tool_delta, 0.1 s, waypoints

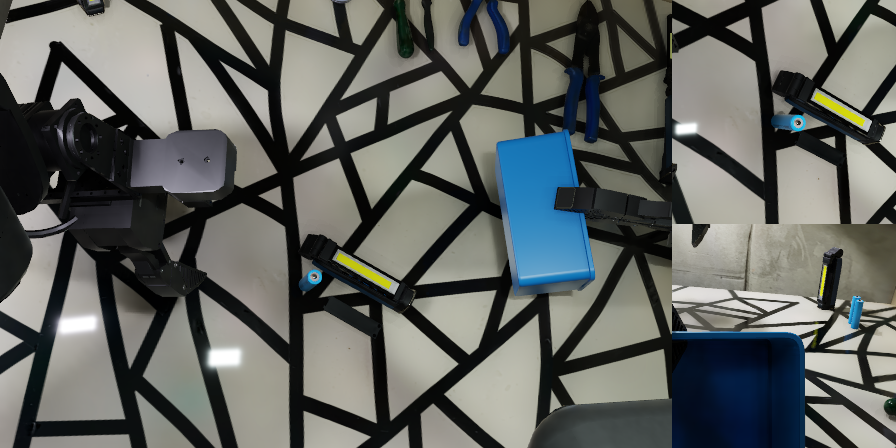R 430 677 213, -88 41 23, 42 91 2, 3. L 4 682 147, 43 90 -1, -3 0 -100, 70. Camera 853, 21 95 24, 98 -22 0

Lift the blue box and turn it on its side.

R509518497525498507497 L500500499500500500501
